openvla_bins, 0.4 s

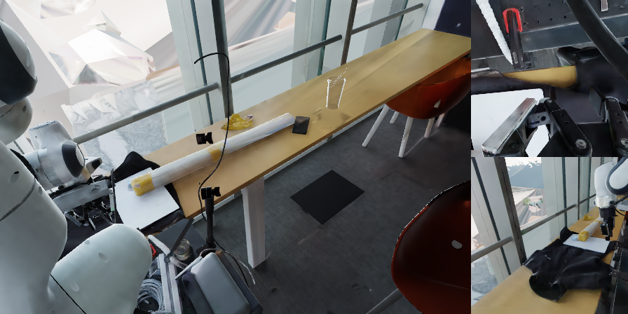R -417 205 882, 17 83 53, -86 38 -33, 47. Camera 863, -7 -75 -66

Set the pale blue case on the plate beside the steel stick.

124 104 157 129 131 131 160
